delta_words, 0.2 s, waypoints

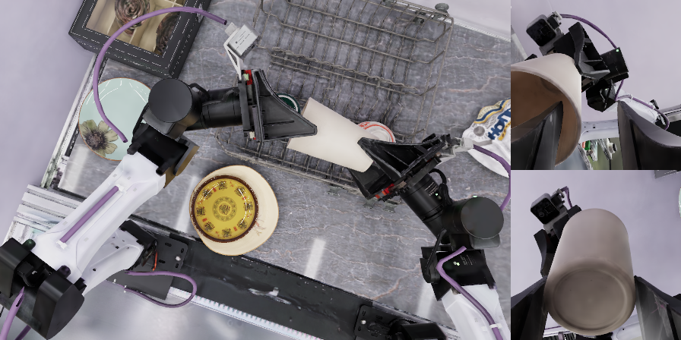R 169 592 100, -62 6 78, -16 97 -20, 67. L 75 538 133, 99 -10 8, -7 -94 -33, 44. Camera 878, 0 99 12, 100 0 0

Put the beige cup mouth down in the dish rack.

R up 4 near 1 tipaway 1 close 41 L left 39 up 4 away 16 tipnear 1 ccw 1 close 1
